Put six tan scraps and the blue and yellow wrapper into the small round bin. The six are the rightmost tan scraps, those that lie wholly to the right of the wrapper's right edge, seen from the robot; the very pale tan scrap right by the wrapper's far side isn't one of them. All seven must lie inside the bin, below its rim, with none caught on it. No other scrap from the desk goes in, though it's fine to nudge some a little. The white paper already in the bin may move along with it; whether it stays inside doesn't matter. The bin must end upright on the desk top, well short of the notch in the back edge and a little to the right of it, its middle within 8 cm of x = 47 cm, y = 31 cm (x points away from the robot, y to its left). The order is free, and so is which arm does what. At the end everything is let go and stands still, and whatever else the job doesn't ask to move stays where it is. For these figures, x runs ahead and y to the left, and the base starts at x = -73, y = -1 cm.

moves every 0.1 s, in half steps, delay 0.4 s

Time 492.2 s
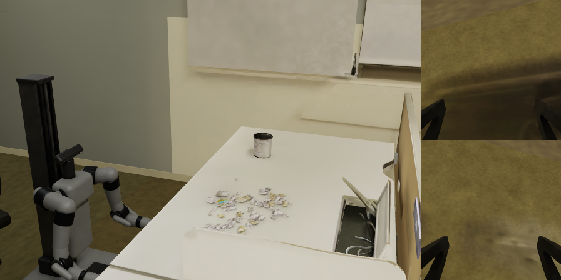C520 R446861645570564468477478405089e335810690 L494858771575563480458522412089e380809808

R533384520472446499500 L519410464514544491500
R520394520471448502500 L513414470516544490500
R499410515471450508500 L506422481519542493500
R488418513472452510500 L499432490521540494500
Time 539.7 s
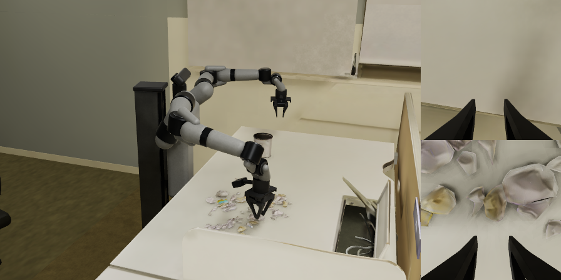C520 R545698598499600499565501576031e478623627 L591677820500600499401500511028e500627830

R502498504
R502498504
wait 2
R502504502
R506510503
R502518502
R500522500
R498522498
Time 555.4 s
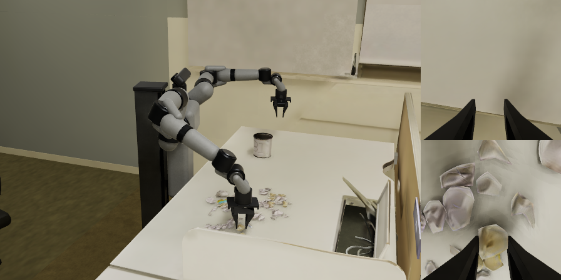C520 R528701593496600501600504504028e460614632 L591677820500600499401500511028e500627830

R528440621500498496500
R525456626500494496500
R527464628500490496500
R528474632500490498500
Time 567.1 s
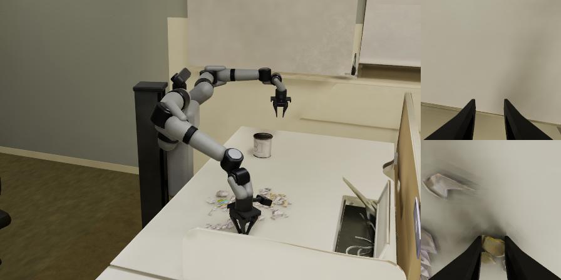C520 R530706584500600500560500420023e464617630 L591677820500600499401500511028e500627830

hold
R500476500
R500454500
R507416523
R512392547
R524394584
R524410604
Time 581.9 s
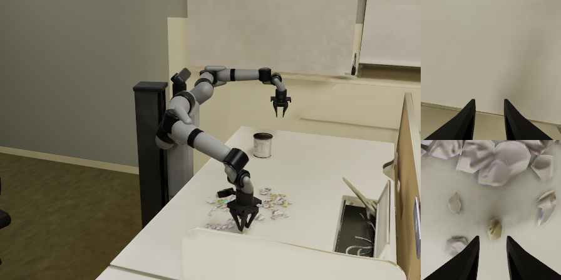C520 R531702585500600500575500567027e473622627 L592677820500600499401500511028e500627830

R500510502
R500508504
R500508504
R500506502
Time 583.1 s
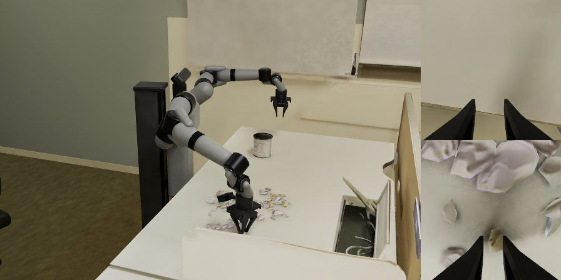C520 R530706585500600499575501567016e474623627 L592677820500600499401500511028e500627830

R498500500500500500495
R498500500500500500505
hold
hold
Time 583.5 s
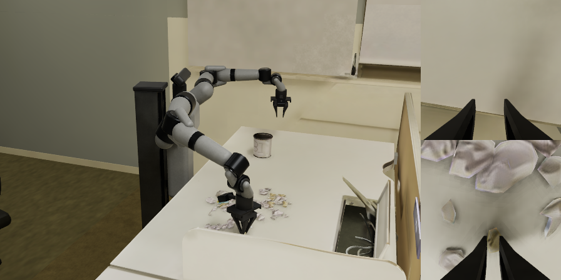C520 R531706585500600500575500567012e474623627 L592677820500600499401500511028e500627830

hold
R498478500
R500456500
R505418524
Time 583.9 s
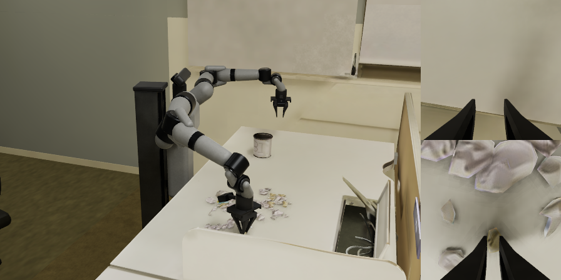C520 R531706586500600500575500567012e474622627 L592677820500600499401500511028e500627830

R513390543
R524390580
R526400598
R528422614
R528432618
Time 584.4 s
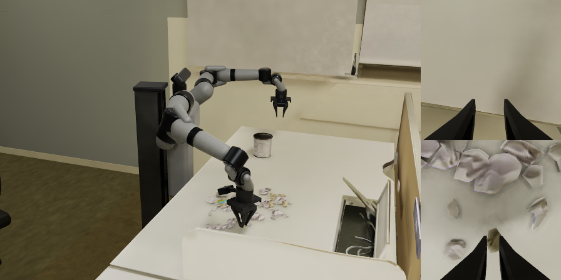C520 R531698590498600501575501566012e471619628 L592677820500600499401500511028e500627830

R525450624
R525462626
R525472628
R525478630
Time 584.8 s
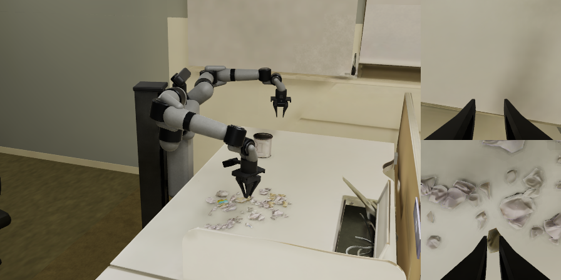C520 R536681615499600501574501567012e461612633 L592677820500600499401500511028e500627830

R526480634
R528480638
R528482636e542494497
R526484636e554496498
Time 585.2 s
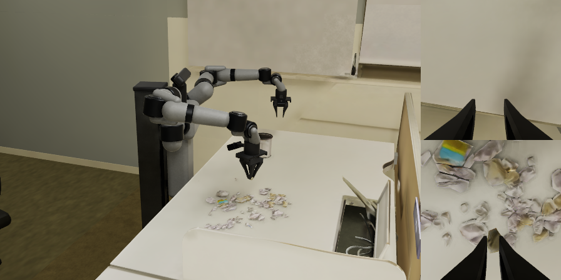C520 R541677640500600500575500566012e457609635 L592677820500600499401500511028e500627830

R524488636
R520492637
R523486640
R525478644
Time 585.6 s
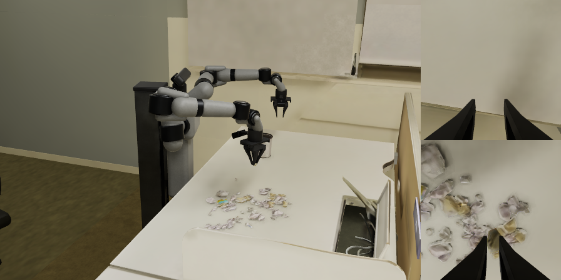C520 R547674669501600500575499566012e465608636 L592677820500600499401500511028e500627830

R525480644500498500500
R525482646
R525484644
R525484644
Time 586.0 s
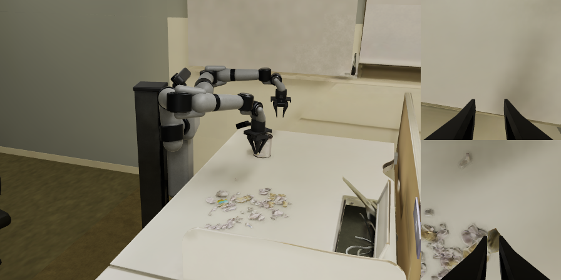C520 R551674695499600500576501565012e481606640 L592677820500600499401500511028e500627830

R523484646
R521484647
R519486645
R517488645
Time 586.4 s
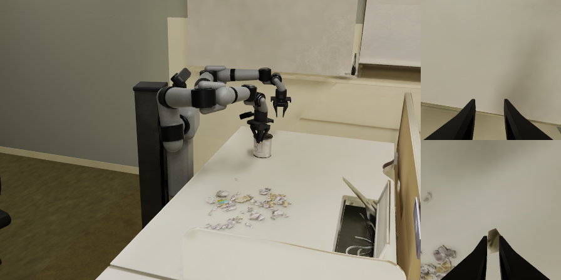C520 R556673719499600500576501565012e499606650 L592677820500600499401500511028e500627830

R513510627
R509534610
R502558566
R499574526
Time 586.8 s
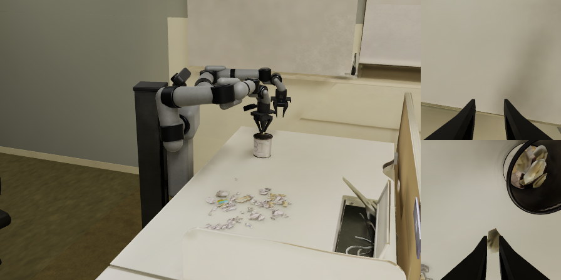C520 R562672750499600500576500565012e517608672 L591677820500600499401500511028e500627830

R498568504
R502550504
R501532508
R501522506
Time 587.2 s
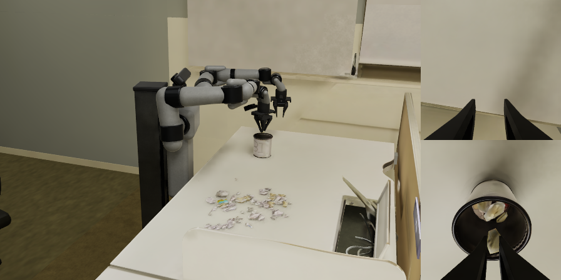C520 R563680764499600499575501567012e523612686 L591677820500600499401500511028e500627830

R504508504
R504498502
R504494504
R504494504
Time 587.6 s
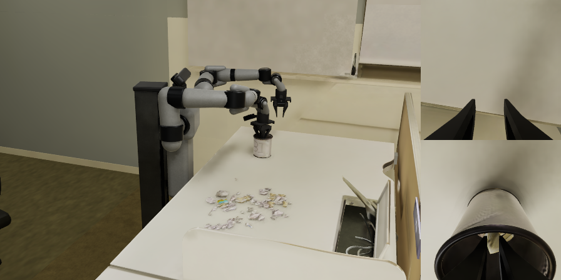C520 R563691764499600499575501567012e526617686 L591677820500600499401500511028e500627830

R502494504
R502494502
R502494502
R502496502
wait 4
R500498502500500500514
R500498500500500500509
R500498500500500500505
hold
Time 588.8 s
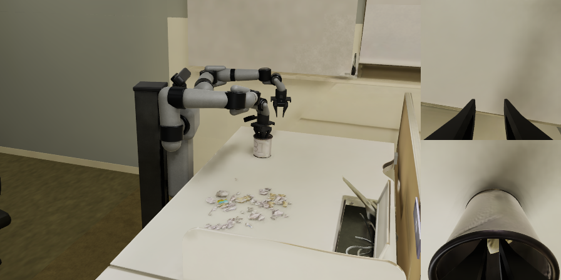C520 R563692764499600499575501566011e526618686 L591677820500600499401500511028e500627830

hold
hold
R500476500
R500456500
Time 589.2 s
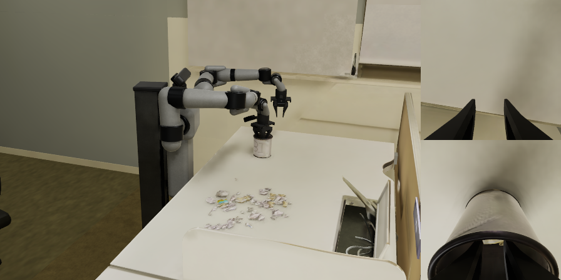C520 R563692764499600499575501566021e526618687 L591677820500600499401500511028e500627830

R495418491
R491396475
R474420431498510500500
R455460391498520500500
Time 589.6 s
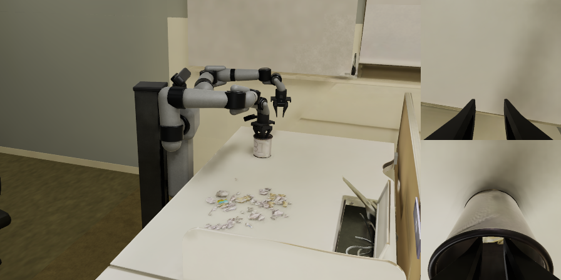C520 R564689765500600500575500566021e525617686 L591677820500600499401500511028e500627830

R448496365498524502500
R456506364500524500500
R452508367500524500500
R450510369498522500500
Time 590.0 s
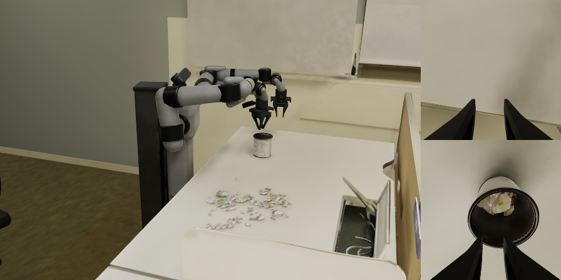C520 R559673758500600500577500564021e519608679 L591677820500600499401500511028e500627830

R450508369500522500500
R448508369500524500500
R449508371500524500500
R449508373500522500500
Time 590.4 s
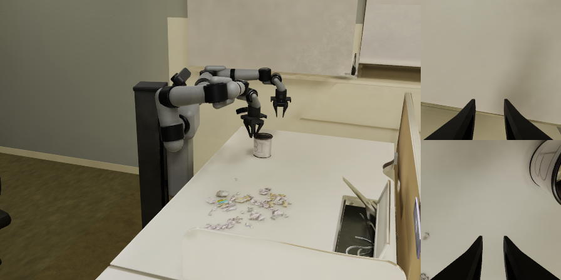C520 R549674733499600500585500552021e505604658 L591677820500600499401500511028e500627830

R449506373502520500500
R447506371502522500500
R443514372500524500500e339524497
R443520376500522500500e350534510
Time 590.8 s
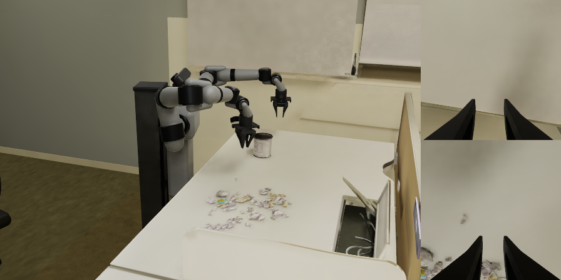C520 R538677707499600499592501539021e482603644 L591677820500600499401500511028e500627830

R448526381500516500500
R453532379500514498500
R447550393502508502500
R455552405
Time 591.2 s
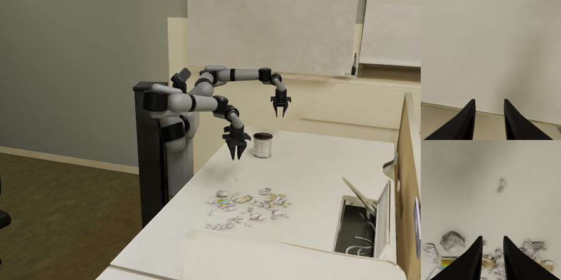C520 R525682680498600500597502525021e450608639 L591677820500600499401500511028e500627830

R463548424
R469544439
R477532462
R483524474
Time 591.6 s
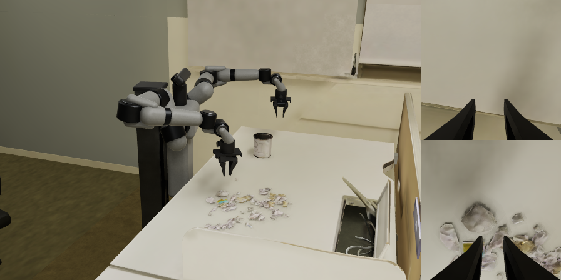C520 R517690657500600500598500521021e431617642 L592677820500600499401500511028e500627830

R491512491
R494508497
R496504502
R496504502
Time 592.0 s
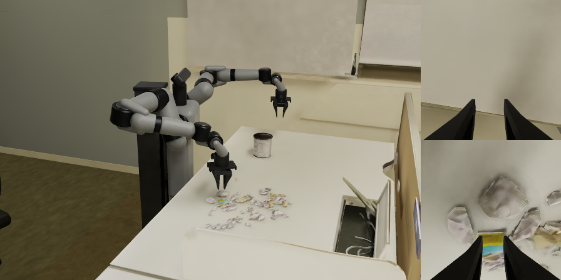C520 R513696648500600500598500520021e426620644 L592677820500600499401500511028e500627830

R496504502
R496502502
R496502500
hold
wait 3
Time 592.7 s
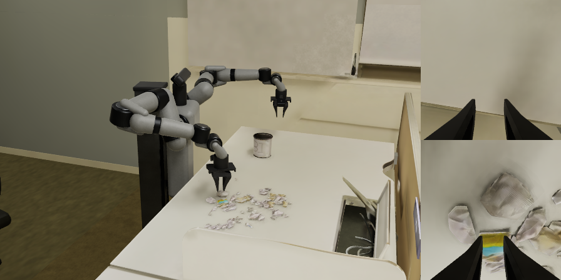C520 R512697648500600500598500520021e425620644 L592677820500600499401500511028e500627830

R498504498
R498510496
R500516496
R502520498
R502520500
R502518500
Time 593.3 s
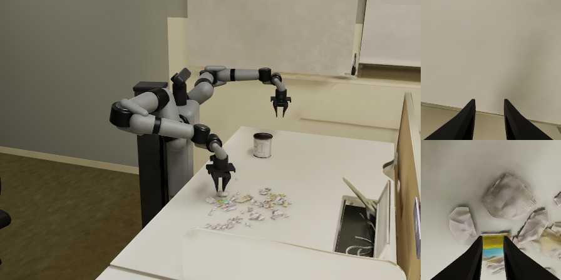C520 R512698648499600501598501519021e426620644 L592677820500600499401500511028e500627830

R502516498
R502514498
R504510500
R504506500
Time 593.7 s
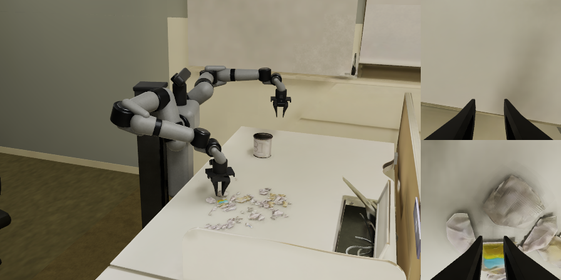C520 R512702647500600501598500519021e427619644 L592677820500600499401500511028e500627830

R506504499498500500515
R508500499498500500515
R510498501498500500525
R512498501498500500517
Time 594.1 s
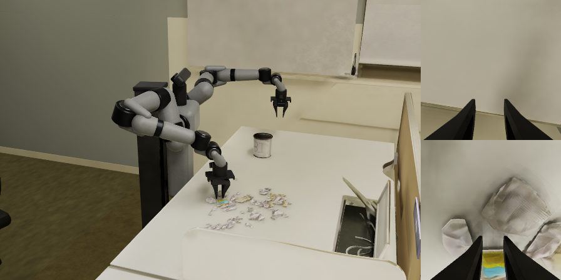C520 R512705647499600501598500519021e428619643 L592677820500600499401500511028e500627830

R510496497500500500509
R507496493
R509494487
R511494487
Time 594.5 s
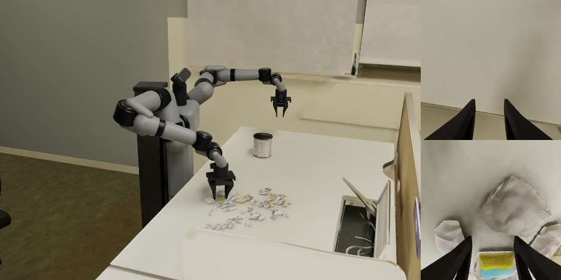C520 R512706647499600500598501519050e430618642 L592677820500600499401500511028e500627830

R511494487
R509494493
R507494495
R507494493
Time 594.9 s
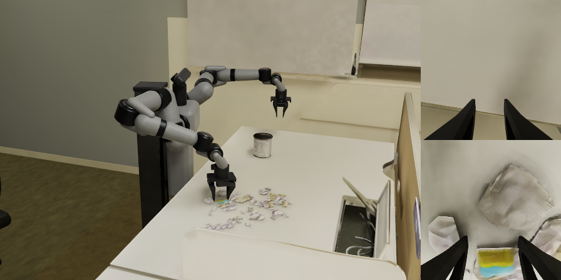C520 R513706645498600500598502518050e431617642 L592677820500600499401500511028e500627830

R507496493
R506498499
R506496501500498498495
R504496502500498498495
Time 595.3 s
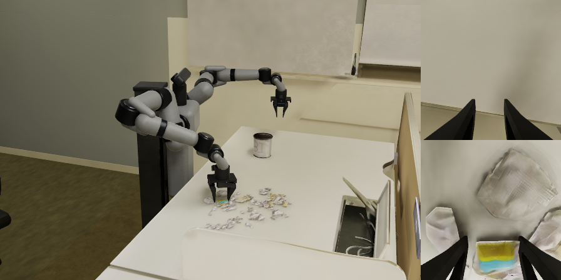C520 R513706643498600500598502518050e432617641 L592677820500600499401500511028e500627830

R504496502500498498490
R504496502500500498490
R506494501498500498490
R504496502498500500490
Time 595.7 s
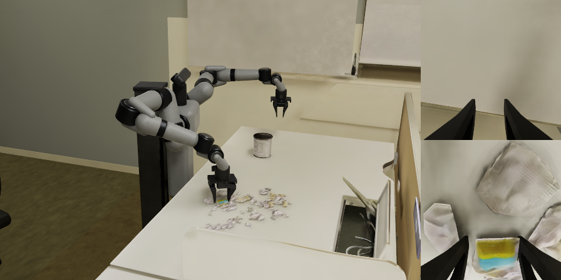C520 R513706642499600501598501519047e432617641 L592677820500600499401500511028e500627830

R502496500500500500495
R502498500500500500495
R502496500500500500495
R502496500500500500505
